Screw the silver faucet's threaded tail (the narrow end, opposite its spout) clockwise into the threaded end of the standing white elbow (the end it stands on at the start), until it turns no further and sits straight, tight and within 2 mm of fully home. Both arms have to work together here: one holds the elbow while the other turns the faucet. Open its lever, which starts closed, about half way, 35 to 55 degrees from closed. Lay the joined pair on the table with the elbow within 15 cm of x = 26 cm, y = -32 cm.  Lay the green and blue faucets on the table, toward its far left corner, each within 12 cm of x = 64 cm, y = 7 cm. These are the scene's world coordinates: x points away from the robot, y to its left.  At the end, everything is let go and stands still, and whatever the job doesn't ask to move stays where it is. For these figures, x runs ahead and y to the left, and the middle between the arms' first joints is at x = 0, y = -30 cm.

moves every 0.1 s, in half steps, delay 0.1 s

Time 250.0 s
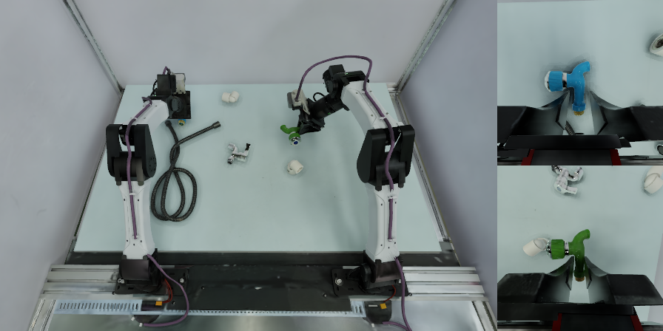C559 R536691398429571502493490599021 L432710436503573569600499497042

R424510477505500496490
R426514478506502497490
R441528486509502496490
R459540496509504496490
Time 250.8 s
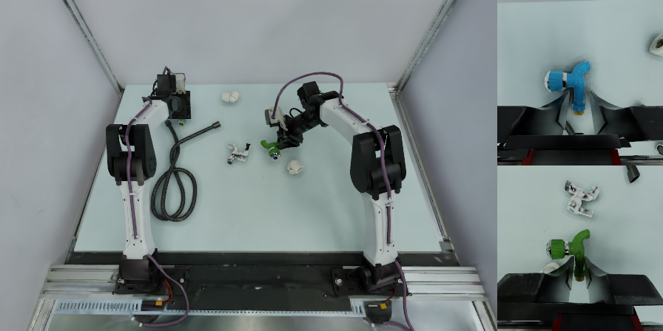C559 R521700390428570500491491599021 L432710436503573569600499497042

R497534514508502493490
R499536511506502494490
R498538508504502493490
R499538506502502492490
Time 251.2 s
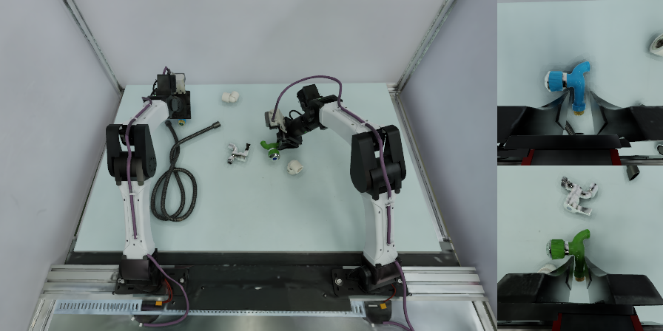C559 R520702391428569502492489599021 L432710436503573569600499497042

R499540506502502492490
R500542504502502492490
R500544504500502491490
R500540504500502491490
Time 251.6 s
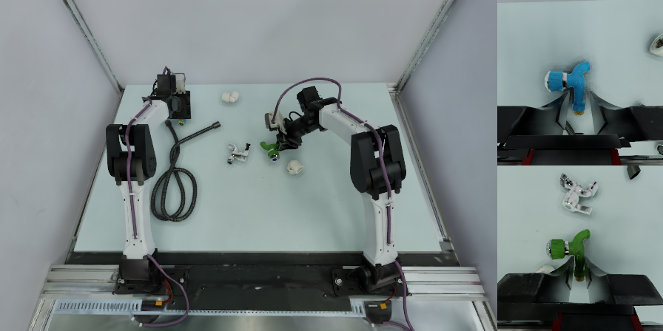C559 R520704391428569503492487599021 L432710436503573569600499497042

R499538506500502491490
R500538504500502491490
R499538502498502492490
R500538500498502492490
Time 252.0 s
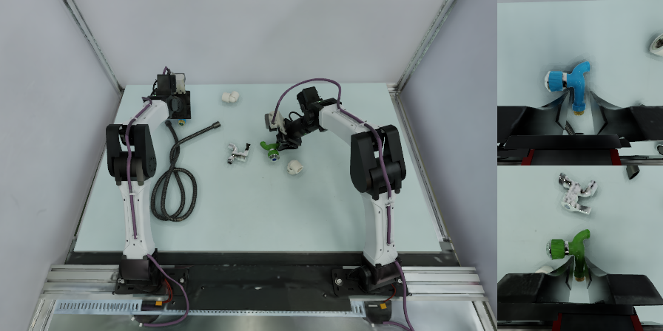C559 R520704391428569503492486599021 L432710436503573569600499497042

R500538500498502492490
R500538500496502491490
R500534500496502491490
R499528497497502494490
